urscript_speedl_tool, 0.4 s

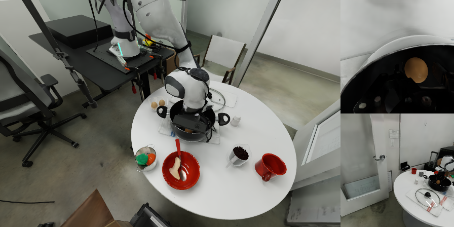R 101 584 399, -1 100 0, -93 0 37, 53. Camera 631, 1 75 66, 100 -1 0

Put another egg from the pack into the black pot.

speedl(in_tool([0.003, -0.002, -0.156, 0.00, 0.00, -0.02]), a=5)
rq_move(94)
